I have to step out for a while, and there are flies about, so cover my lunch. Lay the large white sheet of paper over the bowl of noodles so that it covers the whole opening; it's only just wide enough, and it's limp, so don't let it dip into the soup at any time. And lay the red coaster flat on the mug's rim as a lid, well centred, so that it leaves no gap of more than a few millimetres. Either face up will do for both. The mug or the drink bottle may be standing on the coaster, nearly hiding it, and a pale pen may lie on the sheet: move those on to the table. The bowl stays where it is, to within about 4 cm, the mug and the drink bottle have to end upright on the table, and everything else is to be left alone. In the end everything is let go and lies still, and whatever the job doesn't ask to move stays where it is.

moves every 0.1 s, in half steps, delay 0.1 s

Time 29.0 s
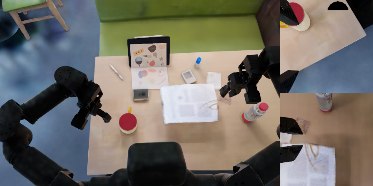C567 R606745350500600499400500496030e628675290 L446749324500600500411500546108e392682288

Le497488497
L496498502
hold
hold
hold
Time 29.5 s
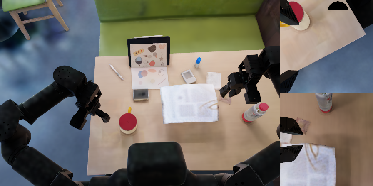C567 R606745350500600499400500496030e628675290 L445749324500600499411500546108e392680287

hold
hold
hold
hold
hold
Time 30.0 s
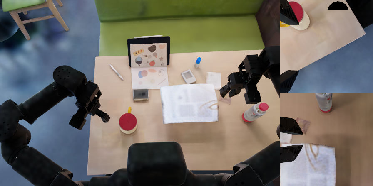C567 R606745350500600499400500496030e628675290 L445749324500600500411500546108e392680287

hold
hold
hold
hold
hold
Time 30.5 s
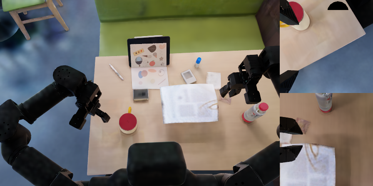C567 R606745350500600499400500496030e628675290 L445749324500600500411500547108e392680287

hold
hold
